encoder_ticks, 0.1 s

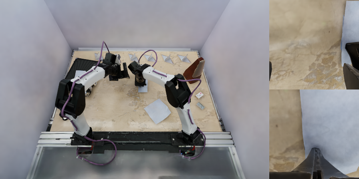R joints 40 129 103 -48 16 42, 379 -22 21, 35 -5 -93, -7 -100 3, 0. L joints -20 105 77 -26 12 -26, 400 106 96, 45 -38 -81, -6 -91 40, 86. Camera -106 21 856, 48 0 -88, 0 -100 0
2500,3521,3222,1500,2228,2520,0,1818,3242,2920,1750,2180,1748,86

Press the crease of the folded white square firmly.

2440,3419,3119,1577,2135,2425,0,1818,3242,2920,1750,2180,1748,87
